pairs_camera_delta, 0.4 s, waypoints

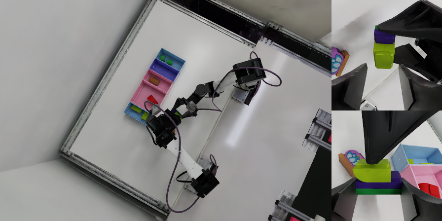R 64 20 1214, -69 72 3, -70 -67 -24, 63. L 46 47 1176, 22 -49 85, 67 -56 -49, 53. Camera 1336, 0 -12 -99

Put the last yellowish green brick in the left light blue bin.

R: position x=+0 y=+0 z=+0 grip=-12 | L: position x=-3 y=-8 z=-7 rotation rx=+1.3 ry=-1.6 rz=+0.3 grip=-1
